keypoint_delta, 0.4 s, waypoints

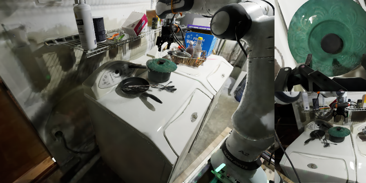R 199 327 955, 0 100 0, -79 0 -61, 84. Camera 547, 1 59 81, 100 -2 0

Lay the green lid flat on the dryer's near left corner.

R499586502500500499500500500
